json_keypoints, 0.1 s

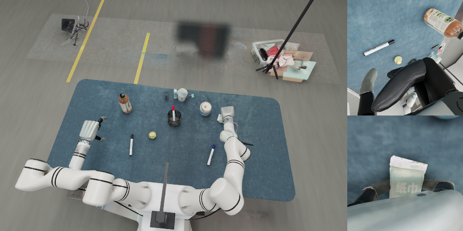R 574 -338 17, -1 0 -100, 100 0 -1, 42, tips 4 95 124, -7 134 144, -16 85 90, -29 92 71, -48 91 67. L 331 374 224, 43 -49 -75, 87 1 49, 103, tips 3 70 139, 11 162 138, 21 84 89, 45 91 98, 52 87 60. Camera -99 -32 1259, 47 3 -88, 10 -100 2
{"right": {"points": [574.5, -337.0, 136.8, 543.1, -337.6, 17.0, 604.7, -337.4, 16.6], "thumb": [4.4, 95.4, 124.2], "index": [-7.3, 133.6, 143.9], "middle": [-15.6, 84.9, 90.5], "ring": [-28.9, 92.2, 70.7], "little": [-47.9, 90.7, 66.5]}, "left": {"points": [279.1, 433.4, 314.2, 384.4, 374.5, 254.0, 277.4, 373.6, 193.4], "thumb": [2.6, 70.1, 139.0], "index": [11.1, 162.0, 137.7], "middle": [21.4, 84.2, 88.6], "ring": [45.4, 90.7, 98.0], "little": [52.1, 87.3, 60.4]}}

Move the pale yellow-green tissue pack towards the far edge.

{"right": {"points": [574.6, -337.5, 135.0, 547.9, -338.8, 15.1, 600.2, -338.6, 14.9], "thumb": [4.3, 95.3, 124.3]}, "left": {"index": [11.0, 162.1, 137.6]}}
